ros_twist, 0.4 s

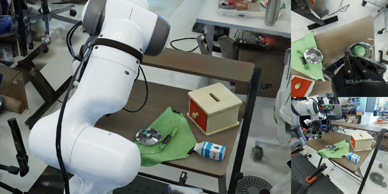R 568 270 65, 0 0 -100, 22 98 0, 8. Camera -612 -423 1129, 74 33 -59, 41 -91 0

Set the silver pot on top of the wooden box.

twist: {linear: {x: 0.003, y: -0.006, z: 0.003}, angular: {x: 0.00, y: 0.00, z: 0.00}}
gripper: {position: 0.000}
